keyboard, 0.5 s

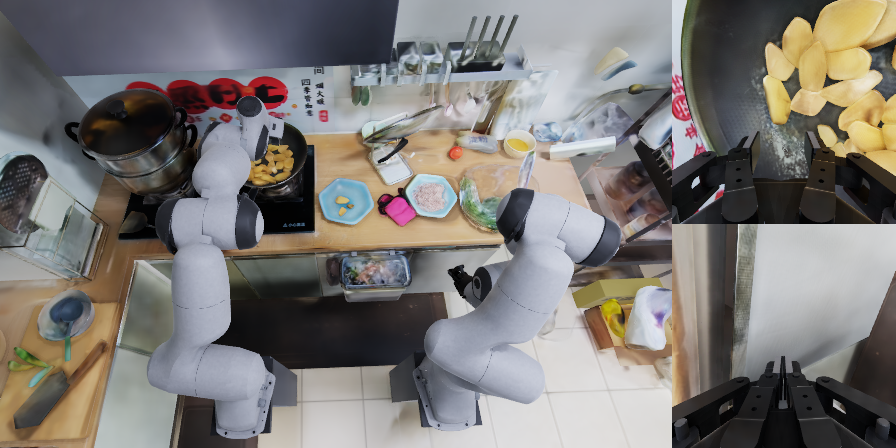R 417 1262 451, -20 71 68, 19 70 -68, 2. L -295 1016 889, -11 91 40, -13 39 -91, 40. Camera 1531, -2 88 47, 100 2 0

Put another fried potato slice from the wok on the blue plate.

R> x2
